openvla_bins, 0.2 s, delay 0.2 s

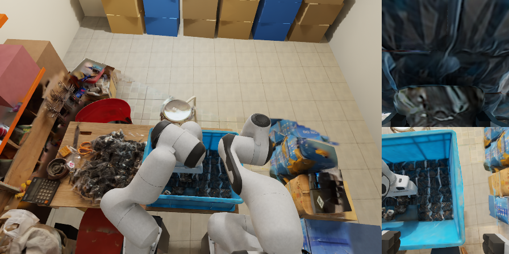R 229 125 994, -5 53 85, 99 16 -4, 78. L -30 308 1362, -5 90 44, 100 5 1, 57. Camera 1382, 3 -53 -85

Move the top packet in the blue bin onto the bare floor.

128 128 128 128 128 128 255 116 153 116 124 127 128 163
